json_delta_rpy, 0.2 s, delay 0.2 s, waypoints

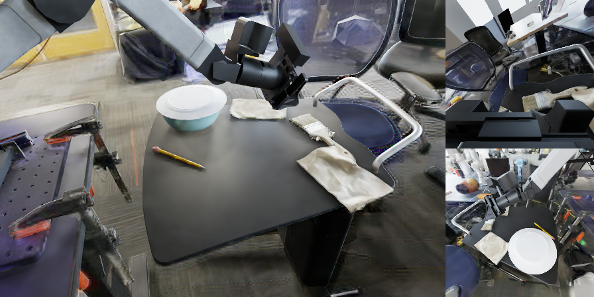R 662 106 93, 90 12 -41, -5 -91 -40, 49. Camera 338 -426 422, 20 76 -62, 95 -31 -7

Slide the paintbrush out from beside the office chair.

{"arm": {"position": {"x": -8.7, "y": -25.0, "z": -14.4}, "rotation": {"roll": -11.6, "pitch": 1.8, "yaw": -4.0}, "grip": 0.68}}
